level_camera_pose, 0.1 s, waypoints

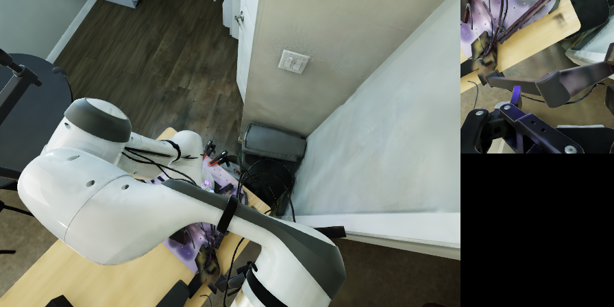R 105 599 -130, -7 98 16, 92 0 39, 88. Camera 1028, 0 96 28, 100 0 0
R526650217493598516592500539088

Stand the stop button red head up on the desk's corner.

R518651211494598517595500532088
